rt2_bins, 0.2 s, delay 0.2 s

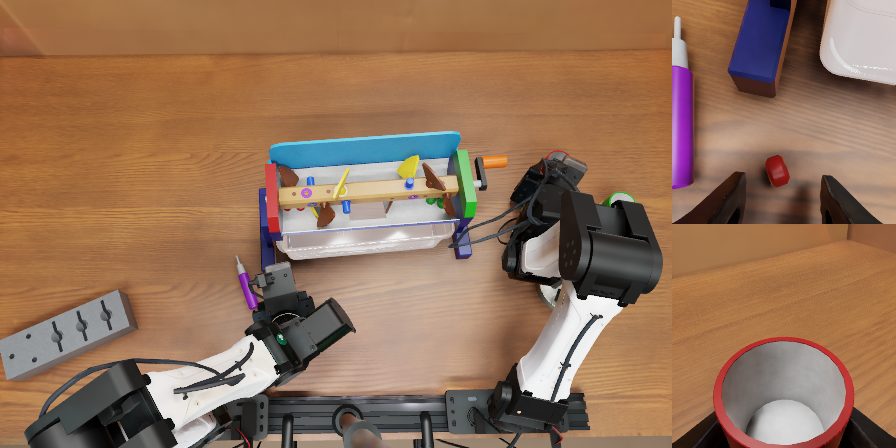R 439 -401 48, 83 -49 -27, -51 -86 0, 51. L 198 125 38, 61 13 -78, 23 -97 2, 37. Camera 29 40 917, 33 -1 -94, -2 -100 1

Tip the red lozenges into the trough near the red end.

0 128 128 128 128 128 128 42 131 129 125 128 128 128 160
